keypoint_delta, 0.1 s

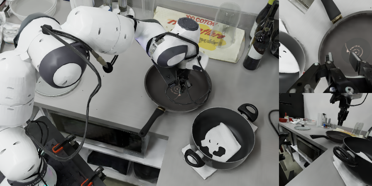R 168 977 738, 3 100 1, -40 0 92, 39. Camera 1151, 0 81 59, 100 -1 0

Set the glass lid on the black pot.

R400503512523501505490500511
